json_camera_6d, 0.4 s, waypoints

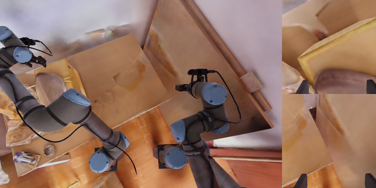R 251 -44 859, -3 -16 99, 100 -4 2, 88. L -679 -183 1046, -2 35 94, 100 0 2, 88. Camera 1274, 2 -31 -95
{"right": {"position": [0.251, -0.044, 0.859], "rotation": [-0.031, -0.986, -0.161, 0.999, -0.036, 0.024], "gripper": 0.088}, "left": {"position": [-0.679, -0.183, 1.046], "rotation": [-0.006, -0.938, 0.346, 1.000, 0.001, 0.020], "gripper": 0.088}}

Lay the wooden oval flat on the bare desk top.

{"right": {"position": [0.251, -0.044, 0.859], "rotation": [-0.031, -0.986, -0.161, 0.999, -0.036, 0.024], "gripper": 0.088}, "left": {"position": [-0.687, -0.184, 1.062], "rotation": [0.000, -0.933, 0.360, 1.000, 0.007, 0.017], "gripper": 0.088}}
